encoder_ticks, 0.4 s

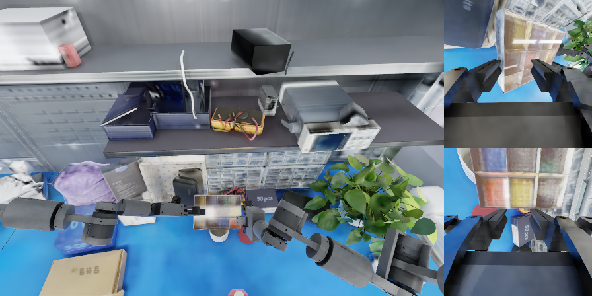R joints 122 -93 -131 -90 -8 84 -29, 522 -85 158, 63 10 -77, 78 -1 63, 39. L joints 53 60 -10 -100 -11 36 -99, 522 103 173, 34 -60 -72, -26 -80 55, 51. Torso joints 112. Base. Camera 104 4 926, 72 0 -70, -1 -100 -1
3439,990,561,1028,1959,3007,1715,39,2648,2729,1930,907,1924,2461,921,51,112,0,0,2048

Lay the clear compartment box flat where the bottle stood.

3455,957,568,1057,1972,3025,1710,40,2651,2690,1936,884,1886,2441,923,50,112,0,0,2048
